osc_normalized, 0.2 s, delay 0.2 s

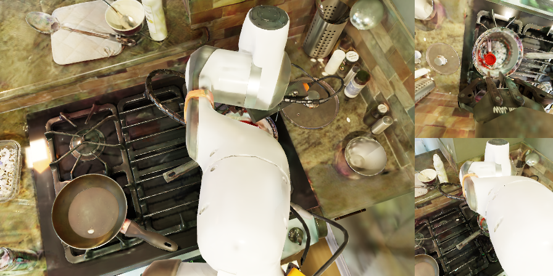R 509 -234 216, 0 3 -100, -23 97 3, 28. Camera 145 -30 1041, 35 -10 -93, -27 -96 0

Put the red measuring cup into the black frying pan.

[-0.007, 0.038, 0.004, 0.010, -0.002, -0.003, 0.35]
